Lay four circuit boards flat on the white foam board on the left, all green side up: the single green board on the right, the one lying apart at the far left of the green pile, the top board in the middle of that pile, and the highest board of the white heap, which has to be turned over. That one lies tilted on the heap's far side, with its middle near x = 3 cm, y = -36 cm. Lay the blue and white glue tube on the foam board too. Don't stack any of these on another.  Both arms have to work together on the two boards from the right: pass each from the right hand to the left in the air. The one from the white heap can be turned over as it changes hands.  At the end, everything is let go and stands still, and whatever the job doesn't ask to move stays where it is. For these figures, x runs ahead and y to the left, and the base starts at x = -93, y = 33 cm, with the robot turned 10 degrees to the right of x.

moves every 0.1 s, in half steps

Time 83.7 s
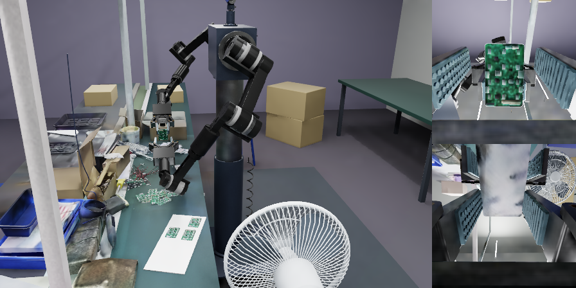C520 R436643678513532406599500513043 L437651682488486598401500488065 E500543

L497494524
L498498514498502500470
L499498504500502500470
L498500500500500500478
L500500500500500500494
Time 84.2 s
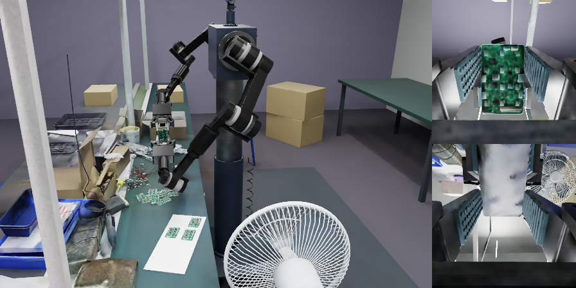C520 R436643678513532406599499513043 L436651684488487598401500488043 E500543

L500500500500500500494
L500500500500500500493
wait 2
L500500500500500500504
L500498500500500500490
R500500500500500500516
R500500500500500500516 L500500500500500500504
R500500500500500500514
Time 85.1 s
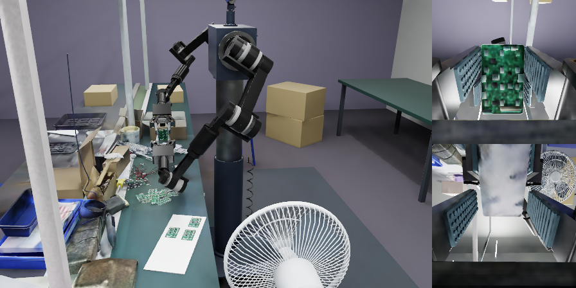C520 R436643678513532406599500513054 L436651685488487598401500488043 E500543

R500500500500500500505 L500500500500500500490
hold
L500498500500500500504
L500500500
R497486522 L506506472494500501490
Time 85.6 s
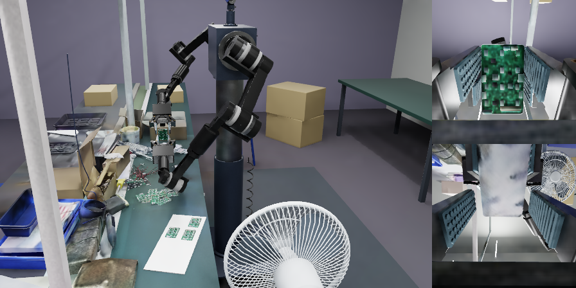C520 R436643678513532406599500513056 L436651685488487598401500488043 E500543

R494476546504500501500 L509512447486500500490
R485480585510500501500 L516532409464498501504
R479486612514500504500 L523548388445498503500
R473498628520500505500 L524558380433498505490
R473504630522500505500 L525558386431498505490
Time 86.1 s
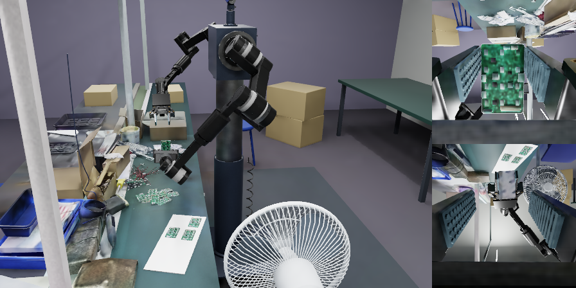C520 R433639700513541409599498513056 L441661662488523596401494489043 E500543

R471508631522500505500 L524556392429500505504
R473510632522500505500 L523554400429502505500
R473512630522500505500 L521554404431504505490
R473514630522500503500 L518554406431504503490
R477514614518500502500 L520556408429506503504
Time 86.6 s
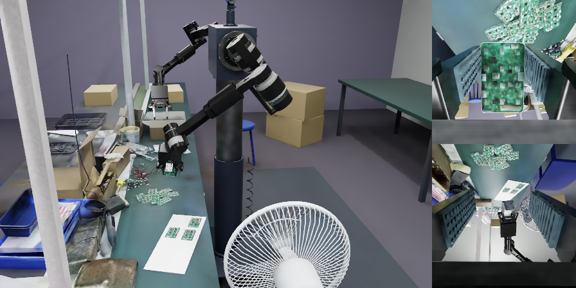C520 R426642737512559420599499514056 L448678634489581558401488498043 E500543

R479512596514500502500 L520556410429508503500
R487508565508500501500 L518558412431510503500
R491504541 L518562412431512501490
R495502522 L522572412430512499490
R499502508 L521578414430512497504
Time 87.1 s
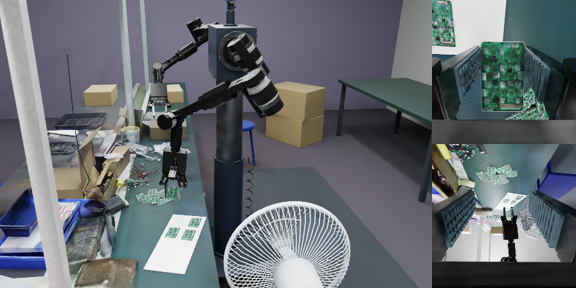C520 R423644750511563423599499514056 L453695609491600497401491511043 E500543

L517584430440512494500
L514586441448510495500
L510570471468506498490
L505552495482504498490
L502534498492502499504
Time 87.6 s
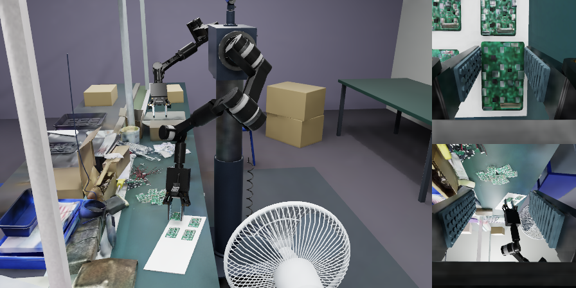C520 R423644750511563423599500514056 L456712598493594465402499518043 E500543

L499524504
L500512500500500500490
hold
L500500502500500500504
hold
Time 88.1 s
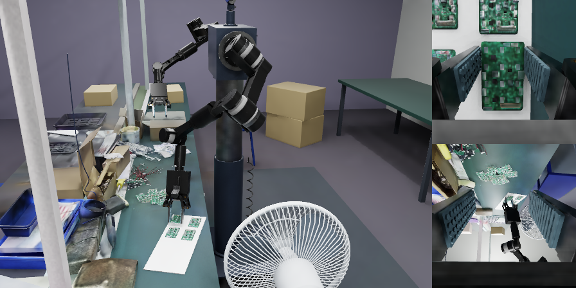C520 R423644750511563423599500514056 L456715598493593464402500518043 E500543

L500498500500500500490
hold
L500500500500500500504
L500500500500500500514
L500500500500500500514
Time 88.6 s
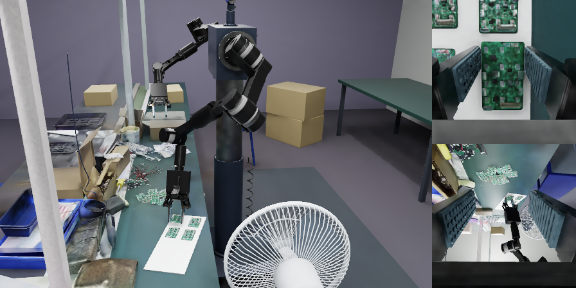C520 R423644750511563423599500514056 L456715598493593464402500518044 E500543

L500500500500500500511
hold
hold
hold
hold
L500476512502498500512
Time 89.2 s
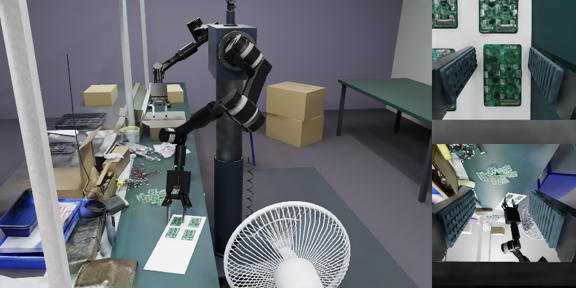C520 R423644750511563423599500514056 L456715598493593464402500518054 E500543

L501450524504498501512
L495444566510498501509
L492446604514496500500
L492456626518496500500
L491466632520494501500
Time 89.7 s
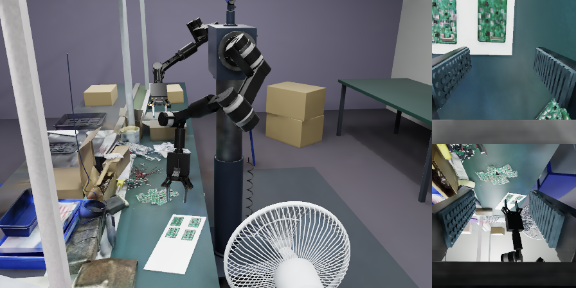C520 R423644750511563423599500514056 L456703618494596474401498514064 E500543

L490474636522494501500
L488478638524494501500
L488482638524494501500
L488484636524494501500
L490486638526492499500
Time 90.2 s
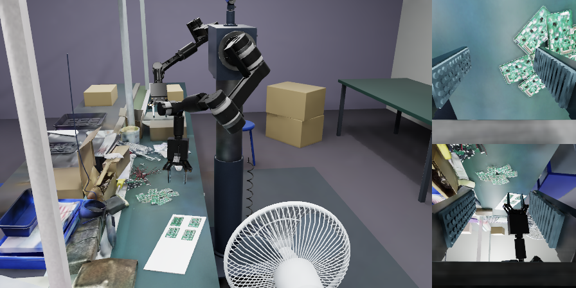C520 R423644750511563423599500514056 L453697657495600497400495506064 E500543

L490488638526492499500
L490490638526494499500
L490492640526494499500
L490496638525492497500
L490498638525492497500
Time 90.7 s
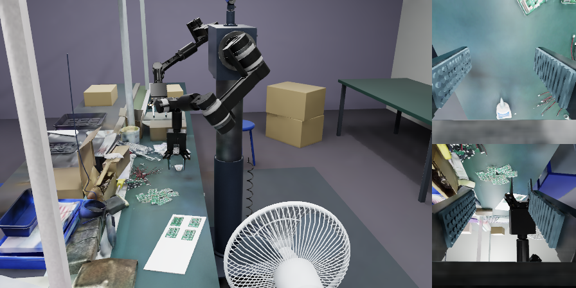C520 R423644750511563423599500514056 L450695690495598518400495498064 E500543

L490502640525494497500
L491504640523494497500
L492508638520494499500
L492514638520496499500
L494524618516496498500
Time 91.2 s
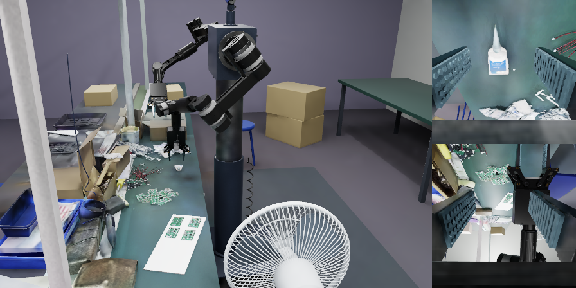C520 R423644750511563423599500514056 L447697726495593537400498491064 E500543

L495532598512498498500
L498532560506500499500
L500530530
L502516512
L502506502
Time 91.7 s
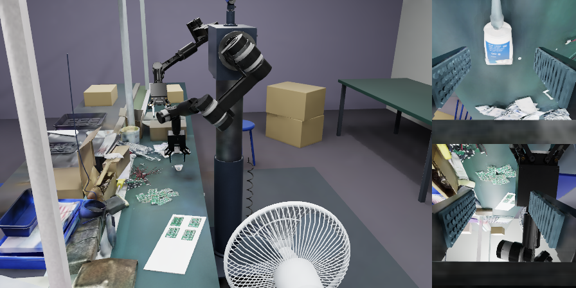C520 R423644750511563423599500514056 L446705739496591542401500489064 E500543

hold
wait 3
L506516503
L511534506
L509540511
L504538517
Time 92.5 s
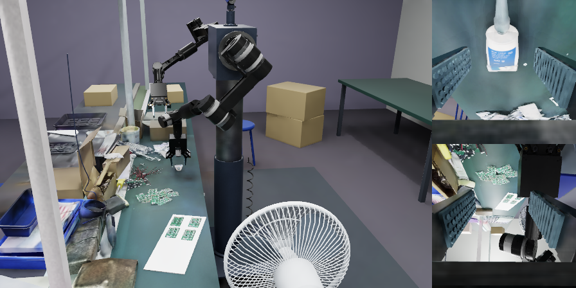C520 R423644750511563423599500514056 L447711741495591542401500490064 E500543

L500528516
L500518512
L501508506500498498462
L502502502500498498462
L500500500500500500472
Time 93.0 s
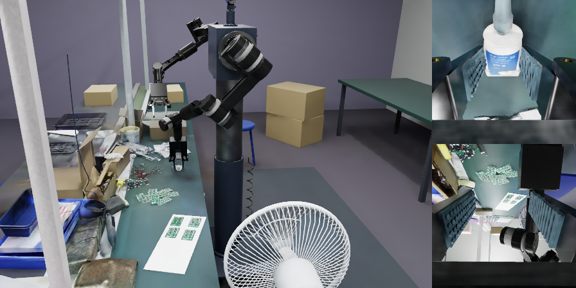C520 R423644750511563423599500514056 L447715743496591542401500489035 E500543

L500500500500500500492
L500500500500500500494
L500498500500500500494
L500500500500500500494
L500500500500500500504
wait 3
L502476488
L501452478
L501446436
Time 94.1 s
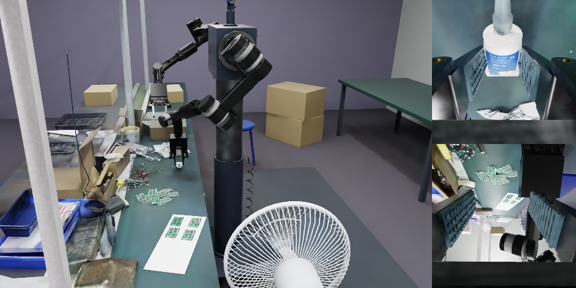C520 R423644750511563423599500514056 L448708740496590543401501489033 E500543

L503446400
L503460373
L505466370500502500490
L506476366
L504482365500500500504
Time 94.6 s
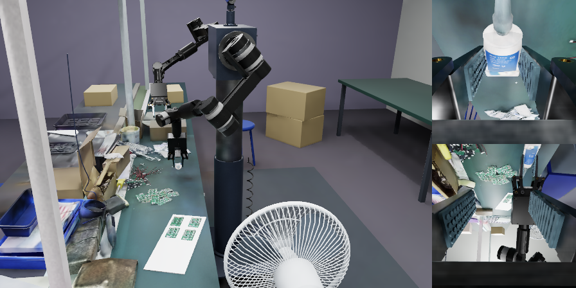C520 R423644750511563423599500514056 L450699712497590543400500491033 E500543

L506486366
L506486366
L506490366498500500490
L506492366
L505494368500500500504
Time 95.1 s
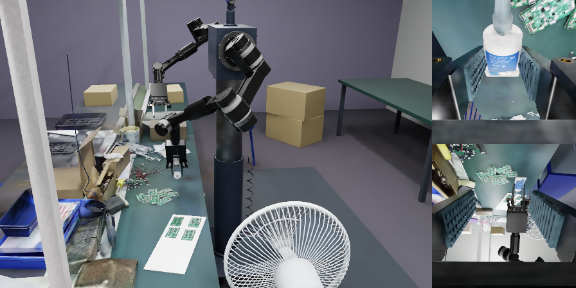C520 R423644750511563423599500514056 L452696674497591542400500494033 E500543

L506496366
L506496366
L507498366498498498490
L507500366
L507502368500498500504
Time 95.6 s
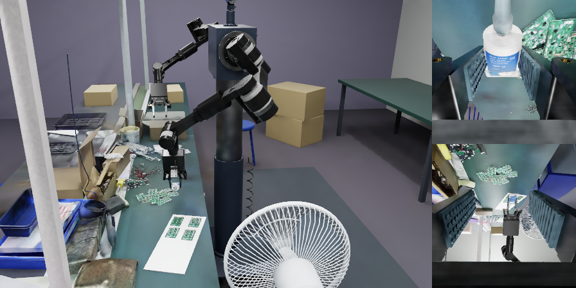C520 R423644750511563423599500514056 L453695640497590542400499495033 E500543

L507504366
L507504366500498498490
L507506368
L507508370500500498504
L509510370
